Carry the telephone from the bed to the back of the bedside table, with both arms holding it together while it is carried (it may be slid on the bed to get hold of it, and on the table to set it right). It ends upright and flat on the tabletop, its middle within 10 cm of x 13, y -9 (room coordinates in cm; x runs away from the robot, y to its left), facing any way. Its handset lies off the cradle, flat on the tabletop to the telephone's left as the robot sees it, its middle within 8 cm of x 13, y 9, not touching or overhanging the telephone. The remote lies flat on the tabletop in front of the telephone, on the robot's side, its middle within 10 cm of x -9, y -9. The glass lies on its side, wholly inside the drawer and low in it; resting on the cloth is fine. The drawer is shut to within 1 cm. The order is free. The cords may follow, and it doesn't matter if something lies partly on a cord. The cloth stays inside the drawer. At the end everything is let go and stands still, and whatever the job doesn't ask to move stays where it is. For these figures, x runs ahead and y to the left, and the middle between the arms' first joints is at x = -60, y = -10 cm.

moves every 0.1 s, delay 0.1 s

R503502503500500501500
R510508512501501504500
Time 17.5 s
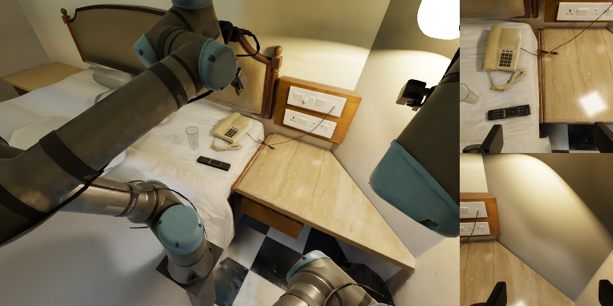C542 R597552334556558559577488438087 L500585418523587543589499454088

R521519525502502509500
R532531538502503514500
R540545549502504518500
R544559557502506521500
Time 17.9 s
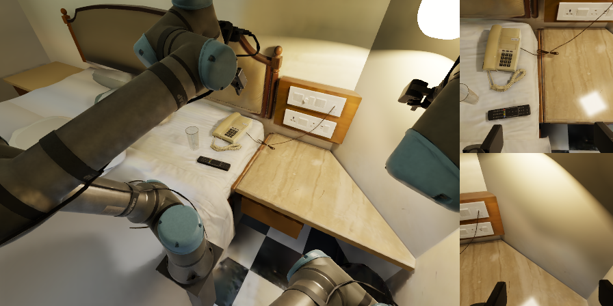C542 R607562346549564559576501435087 L500585418523587543589499454088

R544575562502508525500
R540591563502510528500
R534607561501511530500
R524620556499513532500
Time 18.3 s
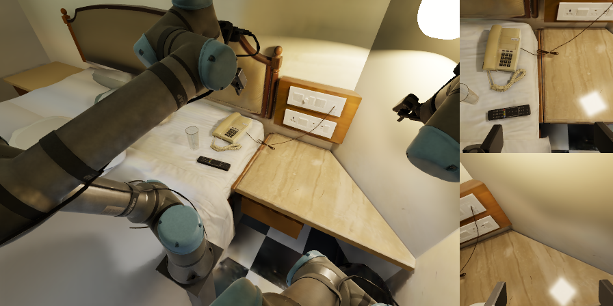C542 R622593369532577556563527427087 L500585418523587543589499454088

R512630547497514533500
R498636537496517534500
R484639524495518534500
R469637512493519534500
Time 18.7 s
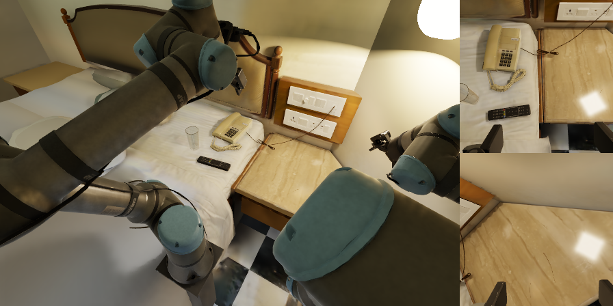C542 R624636383510587549535543417087 L500585418523587543589499454088

R456631498491519533500
R446621487489520532500
R439608477487520530500
R434592470486519528500
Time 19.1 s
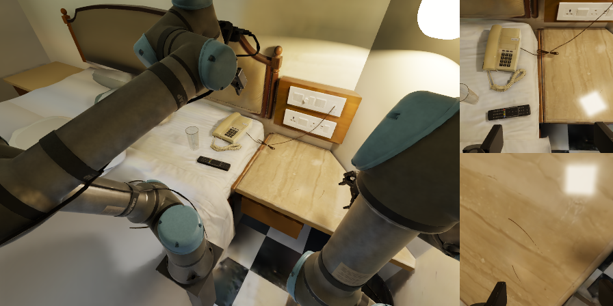C542 R605688380480590538490537407087 L500585418523587543589499454088

R433577465486518525500
R435562463487516523500
R440548463487515520500
R448535467488512517500
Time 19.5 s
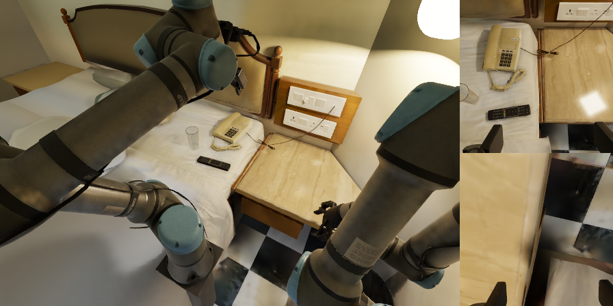C542 R584711369462588530465516408087 L500585418523587543589499454088

R457524472490510513500
R469516479493507509500
R480508487496505506500
R492503495498502503500
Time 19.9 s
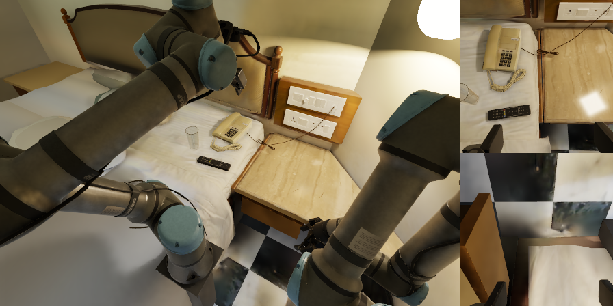C542 R569720359452584524452498412087 L500585418523587543589499454088

R498501499
hold
hold
hold
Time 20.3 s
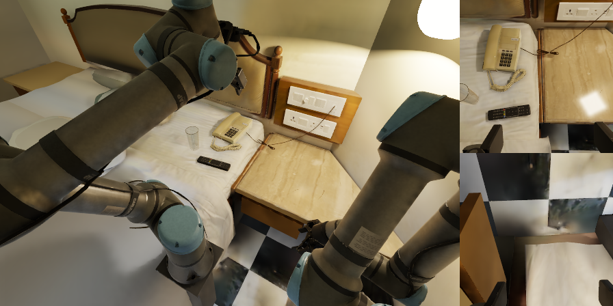C542 R568720358451584524452497413087 L500585418523587543589499454088

hold
R500502500
R500505501
R501510501500501499491
R501514502501501498491
R501511501501501499491
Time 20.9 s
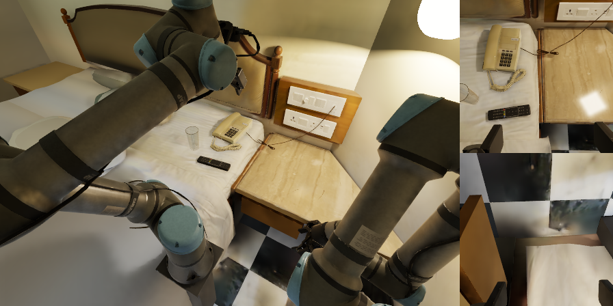C542 R569722359452584525451498413083 L500585418523587543589499454088

R500511501501500499493
R501512501500500500493
R501516502500501499494
R502516502500501499493
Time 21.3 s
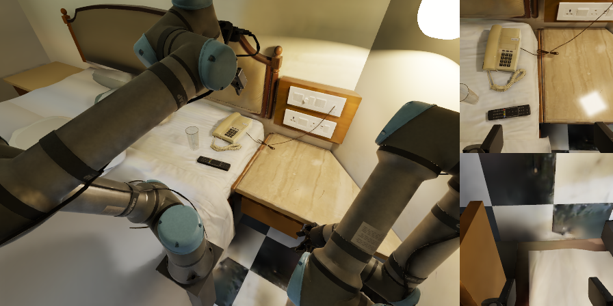C542 R569727359453584526451499413072 L500585418523587543589499454088

R502516502501501499494
R501516501501500499494
R501516501501501499494
R501516502501501499494
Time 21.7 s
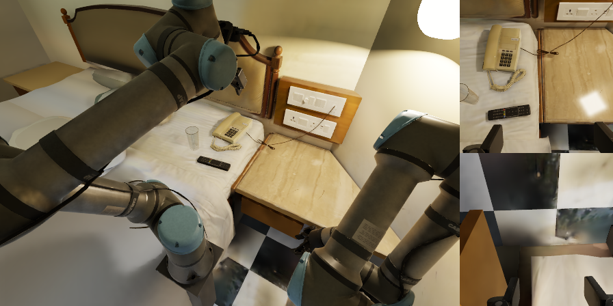C542 R570734360455585527450501414065 L500585418523587543589499454088

R501516502501501499494
R501515502501501499493
R501515502501501499494
R501516502500501499494
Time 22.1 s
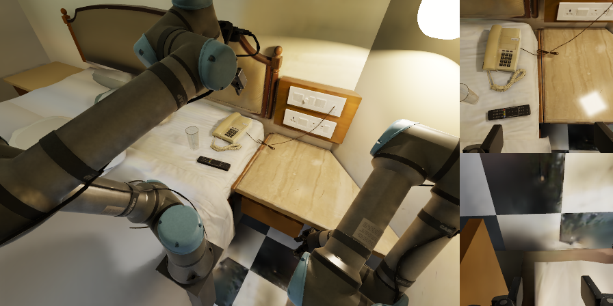C542 R570739361456585529449502414056 L500585418523587543589499454088

R502516502501501499500
R502516502
R502515502501501499500
R503515503501501499500
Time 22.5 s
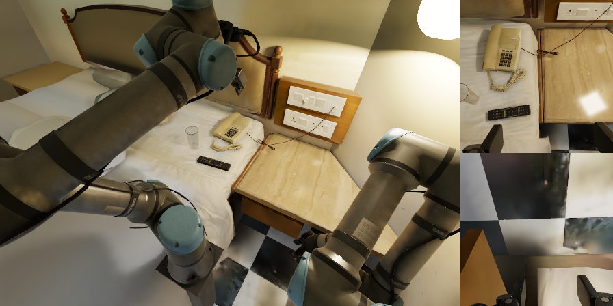C542 R571745362458585530448504415053 L500585418523587543589499454088

R504515504502501498500
R504515504502501499500
R504514505503502499500
R505514505503502499500
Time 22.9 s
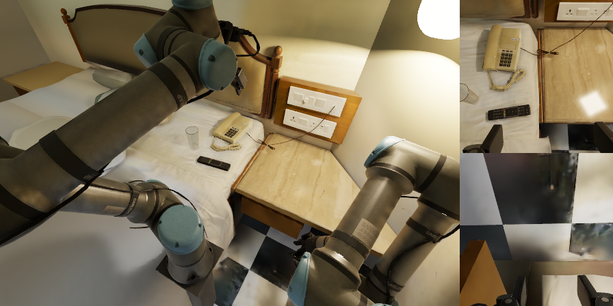C542 R573750363460585533447507416053 L500585418523587543589499454088

R506514505503502498500
R506513506502502498500
R506513506503502498500
R505511506503502499500
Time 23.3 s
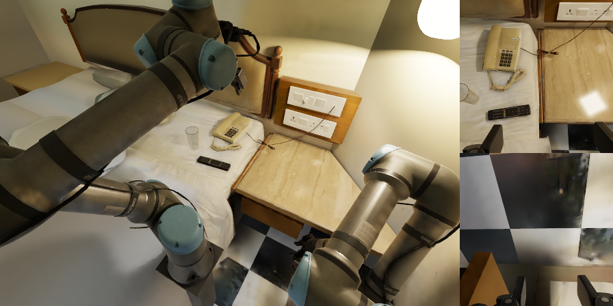C542 R575755365463585537445511417053 L500585418523587543589499454088

R506510506504503499500
R507509508504503498500
R506507506503502498500
R506506508503502498500
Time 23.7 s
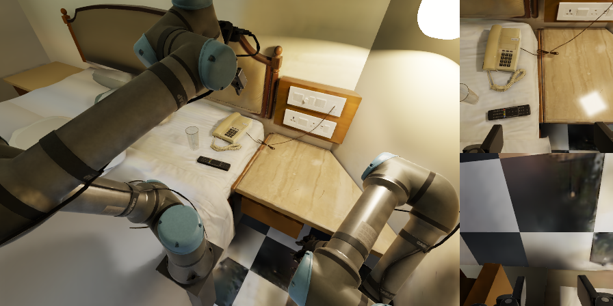C542 R578759368466584542442517420053 L500585418523587543589499454088

R507505509504503498500
R509506512506504497500
R510505512506504497500
R510504512506504497500
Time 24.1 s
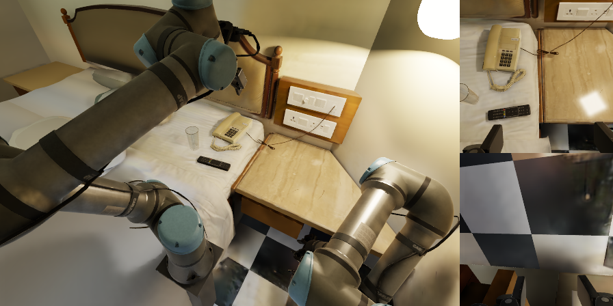C542 R580761371470583548440523423053 L500585418523587543589499454088

R510503513506505497500
R509502513506504498500
R508502513506504498500
R508500513506503498500
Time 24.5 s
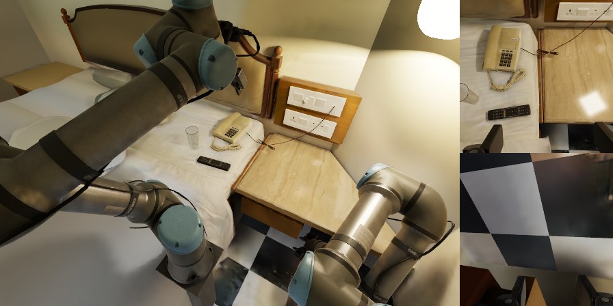C542 R585762376477579556437532429053 L500585418523587543589499454088

R508500514506504498500
R507499513505503499500
R504500512505503500500
R500500511504502500500
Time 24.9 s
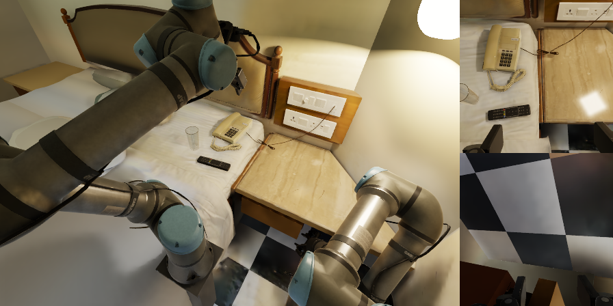C542 R587762380481576562435537434053 L500585418523587543589499454088

R497500510503502501500
R494500507
R492500505501500502500
R490500501499498502500
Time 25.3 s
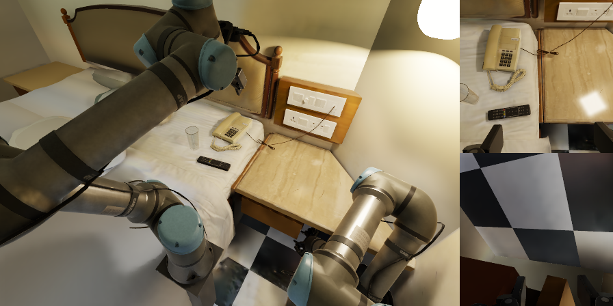C542 R586762384481574565433539437053 L500585418523587543589499454088

R489500497498498502500
R490500491496497502500
R490500488496496503500
R491500488496496503500
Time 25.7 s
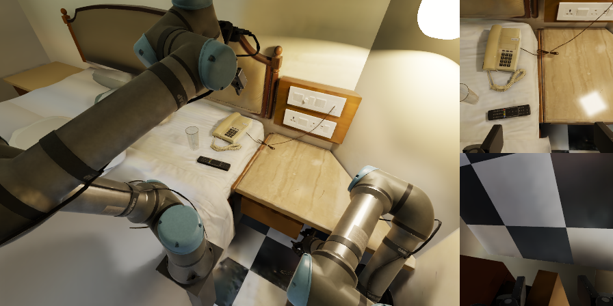C542 R583762381477575561434534433054 L500585418523587543589499454088

R492499488496496503500
R492500487495496503500
R492499485495496503500
R492500486495496503500
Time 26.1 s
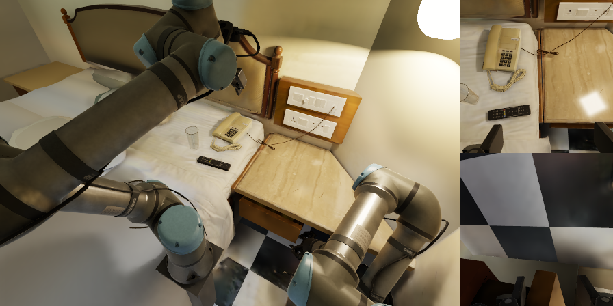C542 R580762377472578556436529429054 L500585418523587543589499454088

R492499485495496503500
R492500486495496503500
R492499485495496503500
R492500485494496503500
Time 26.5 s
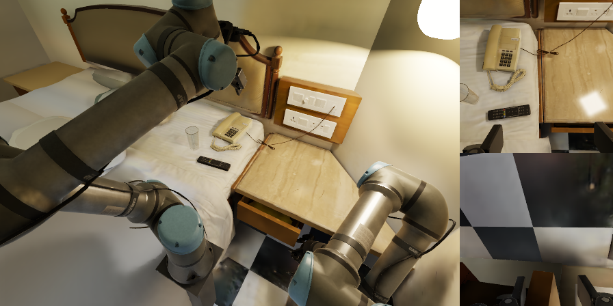C542 R577762371465580549439521423054 L500585418523587543589499454088

R492499485494496503500
R492500486495496503500
R492499485495496503500
R492500485495496503500
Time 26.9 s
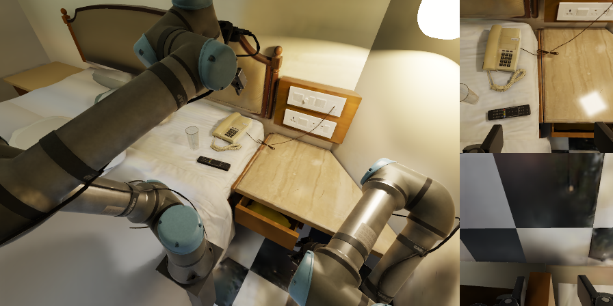C542 R574762366460582542443513419054 L500585418523587543589499454088

R493499485494496503500
R493500485495496503500
R493499485495496503500
R492500485495496503500
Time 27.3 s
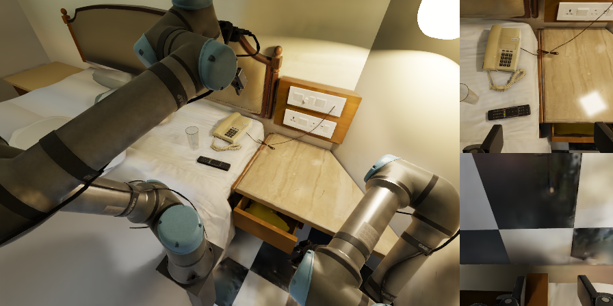C542 R572762361456583535446506416054 L500585418523587543589499454088

R492499485494496503500
R492499485494496503500
R492499485494495503500
R492500485495495503500
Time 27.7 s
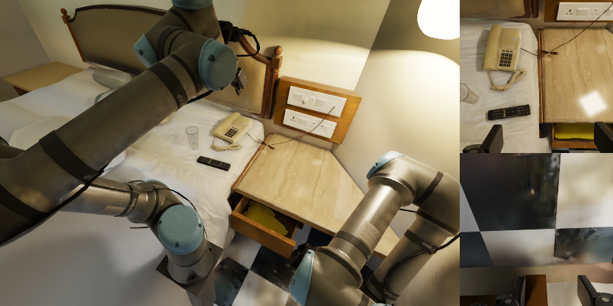C542 R569762355450583525451497413054 L500585418523587543589499454088

R492500485495496503500
R491500485494496503500
R492499485494496503500
R492499485494495503500
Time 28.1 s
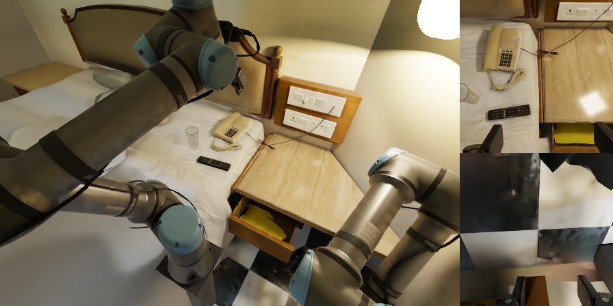C542 R566762350446583518456490411054 L500585418523587543589499454088

R493499485495496503500
R493500486495496503500
R493500487496497503500
R495500490496497502500
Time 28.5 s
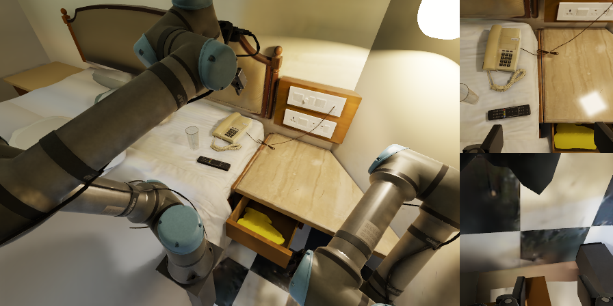C542 R563762344442581508461482410054 L500585418523587543589499454088

R496499492497497501500
R496499492497497501500
R495499491497498502500
R495500491496498502500
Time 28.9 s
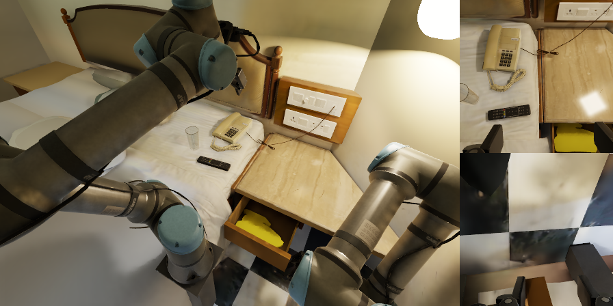C542 R562762342441580504464478409054 L500585418523587543589499454088

R496500493497498502500
R497500494498498501500
R497499495498498501500
R498499495
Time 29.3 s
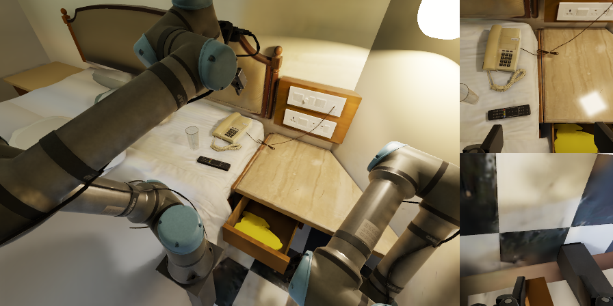C542 R560762339439579500467474409054 L500585418523587543589499454088

R497499495498499501500
R498500495498499501500
R497500495
R498500496499498501500
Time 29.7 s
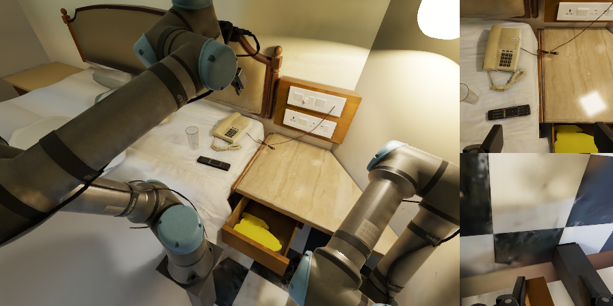C542 R560762338438578497469472409054 L500585418523587543589499454088

R498500497
R498500497499499501500
R499500498
R498500497498499501500
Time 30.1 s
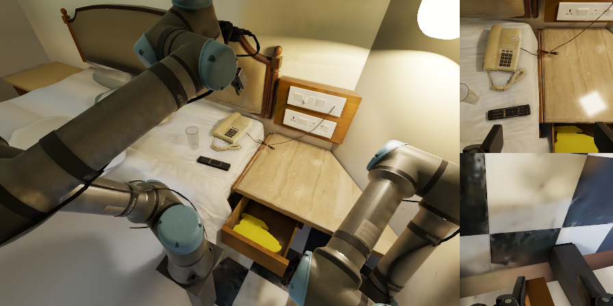C542 R559762337437578495470471409054 L500585418523587543589499454088

R499500497
R498500497
R499499498
R498499497499499500500
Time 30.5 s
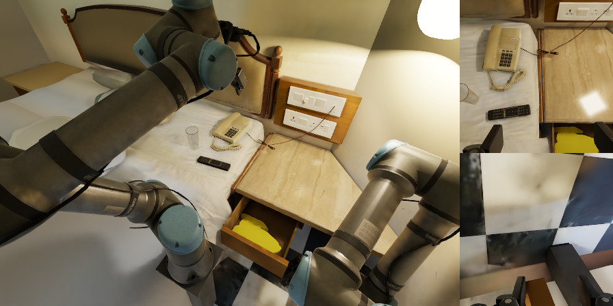C542 R559762336437578494471469409054 L500585418523587543589499454088

R498499496
R498500497498499501500
R498500498
R498500497
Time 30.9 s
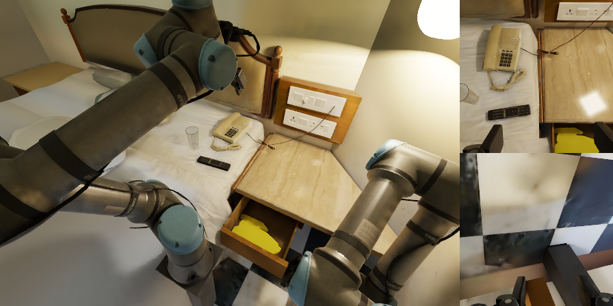C542 R558762335436577492472467410054 L500585418523587543589499454088

R499500498
hold
hold
hold
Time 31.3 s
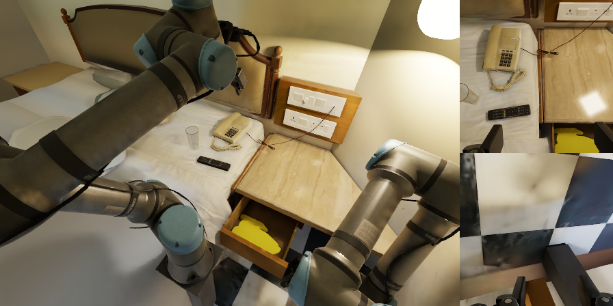C542 R558762334437577492472468410054 L500585418523587543589499454088

L501501501
L503503505
L506506512500500499500
L509511519500500498500
L511515525500499497500
L512519531501499496500
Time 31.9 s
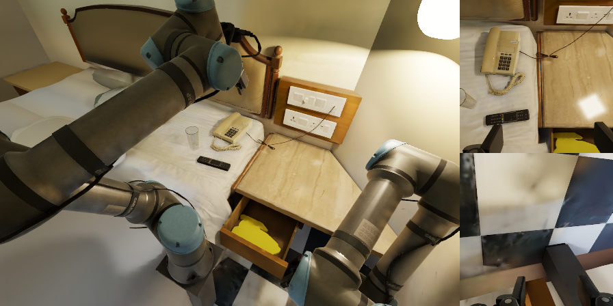C542 R558762334437577492472467410054 L503588424525586544589497454088

L511522537501499496500
L509526541502499495500
L505530545502499495500
L501535547503499495500
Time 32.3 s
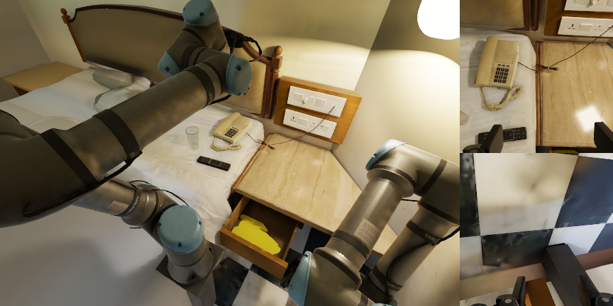C542 R558762334436577492472467410054 L506596436529584546589493455088

L496538550503500495500
L490542549504499495500
L483544549505499495500
L476547546505499495500
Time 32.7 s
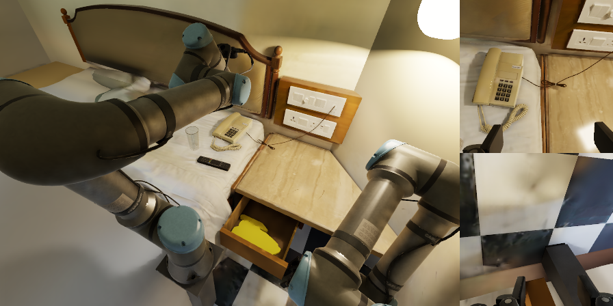C542 R558762334436577492472467410054 L504610454534580550589490456088

L470548543506500495500
L464549538507499496500
L460549532508499496500
L456549525508499497500
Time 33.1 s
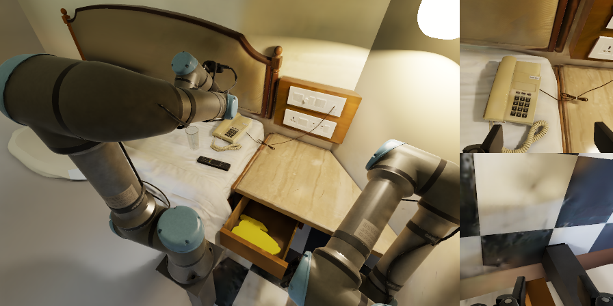C542 R558762334436577492472467410054 L493627470538573557589488455088

L453548518508499497500
L452545511508499498500
L452543505508499498500
L454540499509500499500
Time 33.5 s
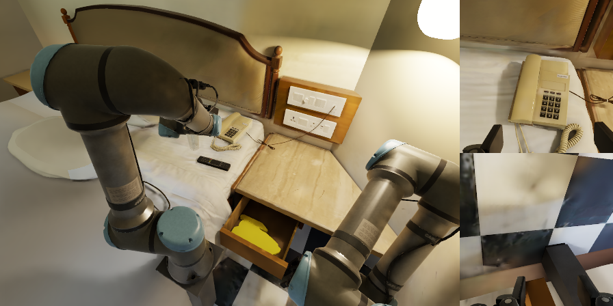C542 R558762334436577492472467410054 L476644476540565565589490455088

L456537494509499500500
L459533490508499500500
L462529487507499500500
L466525485507500501500
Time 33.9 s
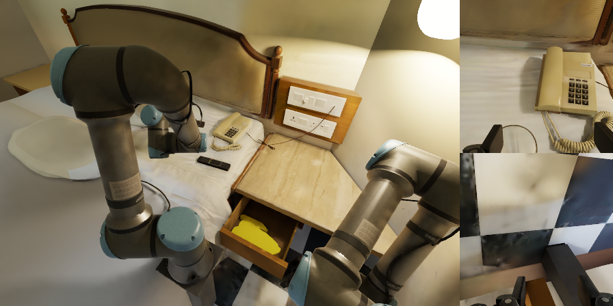C542 R558762334436577492472467410054 L460657474540557572589494456088

L472521485506499501500
L477517486505499501500
L482514488504499501500
L487510490503500501500
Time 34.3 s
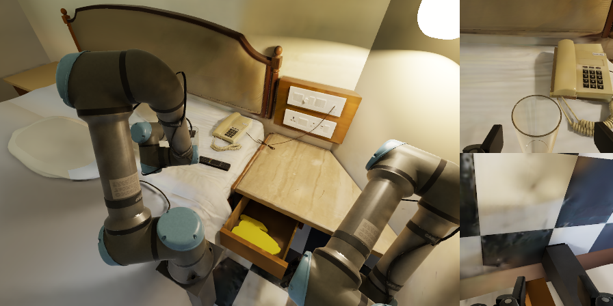C542 R558762334436577492472467410054 L449664469538552577590498456088

L493506494
L497503497
L499502499
hold
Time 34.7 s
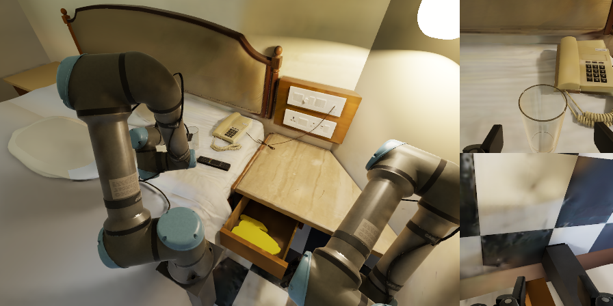C542 R558762334436577492472467410054 L447666467538550578590500456088

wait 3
L500501501
L501502502
L501505505
L502507507
L502509509
L503510510
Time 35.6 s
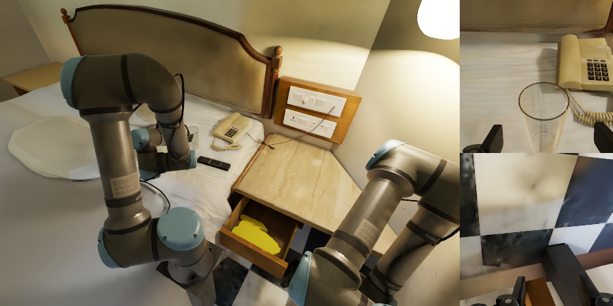C542 R558762334436577492472467410054 L447669469538550578590500456088

L503512511
L504512511
L504512510
L505512510
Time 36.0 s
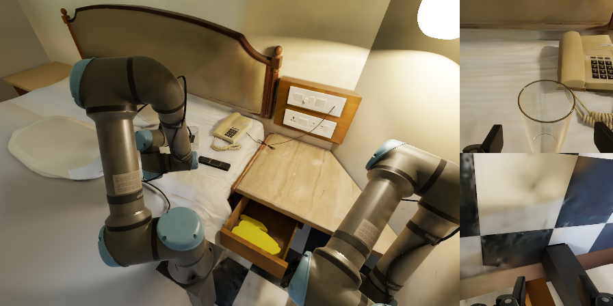C542 R558762334436577492472467410054 L448673473538550578590500456088

L505512510
L505512510
L504511510
L505511510
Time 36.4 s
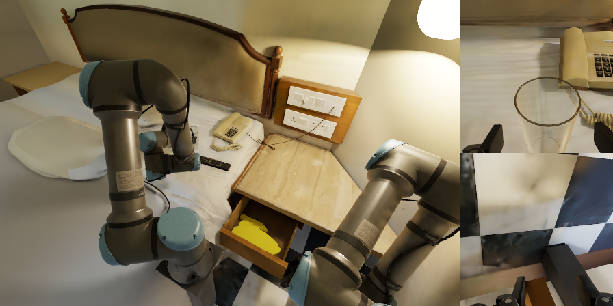C542 R558762334436577492472467410054 L450678476538550578590500456088

L505510511
L506510512
L505509512
L506508511
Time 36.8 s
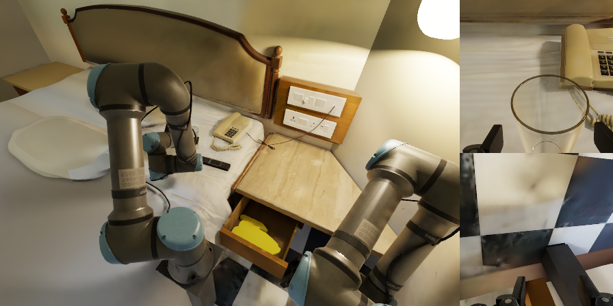C542 R558762334436577492472467410054 L452681479538550578590500456088

L504506509
L504505507
L502503505
L502502503
